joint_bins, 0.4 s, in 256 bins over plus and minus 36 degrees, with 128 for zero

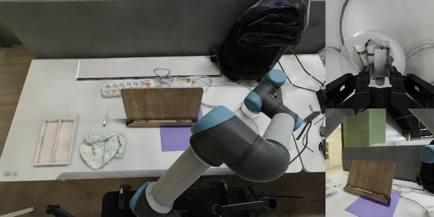R joints -229 -47 81 -127 -95 50, 565 -480 79, -2 -10 -99, -99 17 0, 30. Camera 152 40 1021, 41 -2 -91, -4 -100 0

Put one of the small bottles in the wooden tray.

128 128 128 128 128 128 90
